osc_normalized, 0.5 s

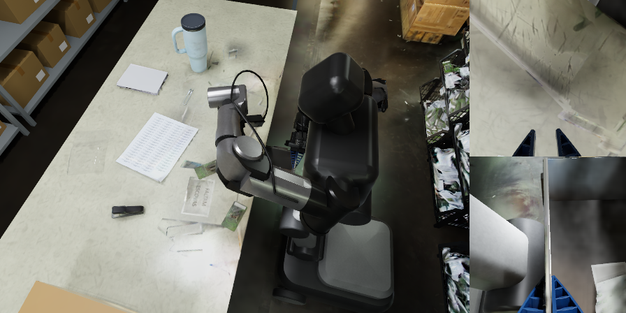R 81 -99 -88, 0 78 -63, 100 0 -1, 3. L 334 -55 57, -10 -7 -99, -56 83 -1, 17. Camera 183 570 1021, 12 -50 -86, -97 -24 0

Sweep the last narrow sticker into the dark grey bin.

[0.000, 0.000, 0.000, 0.000, 0.000, 0.000, 1.00, 0.166, 0.017, -0.019, 0.012, -0.021, -0.108, 0.68]
